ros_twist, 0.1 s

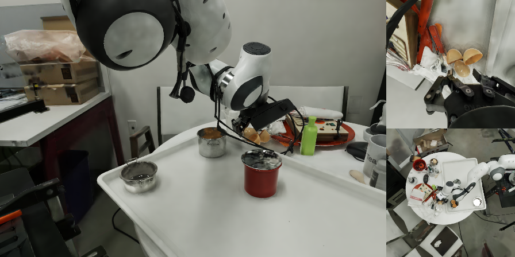R 830 134 36, 37 32 -87, -92 29 -28, 63. Camera 158 -363 403, 59 70 -39, 75 -66 -6

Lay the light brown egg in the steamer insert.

twist: {linear: {x: 0.000, y: 0.000, z: 0.000}, angular: {x: 0.00, y: 0.00, z: 0.00}}
gripper: {position: 0.062}
